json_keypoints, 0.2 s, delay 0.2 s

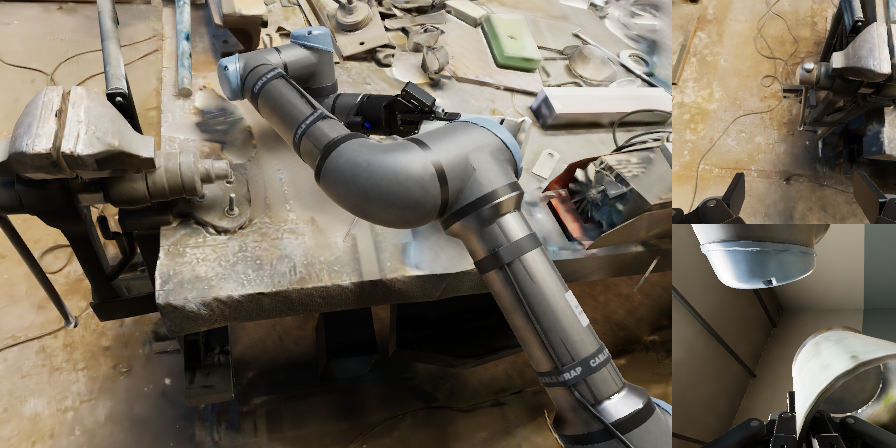R 582 -444 177, -64 -64 43, -30 -30 -90, 5. L 375 366 369, 46 -3 -89, 1 -100 3, 87. Camera 76 0 699, 52 -28 -81, -29 -95 14
{"right": {"points": [658.5, -367.5, 125.8, 585.7, -440.6, 188.3, 578.1, -448.1, 165.7]}, "left": {"points": [319.9, 368.9, 475.9, 375.6, 312.2, 371.3, 374.5, 419.5, 367.6]}}

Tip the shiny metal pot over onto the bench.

{"right": {"points": [660.5, -367.9, 133.2, 581.5, -446.9, 178.0, 577.3, -451.0, 158.9]}}
